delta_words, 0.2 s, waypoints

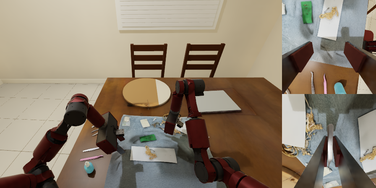R 154 605 453, 0 100 0, -41 0 -91, 9. L -95 565 346, 42 91 -2, 13 -8 -99, 61. Base. Camera 662, -1 61 79, 100 1 0

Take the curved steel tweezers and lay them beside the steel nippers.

R close 9 L right 47 up 4 away 37 tipaway 3 tipright 8 close 1 B500500500
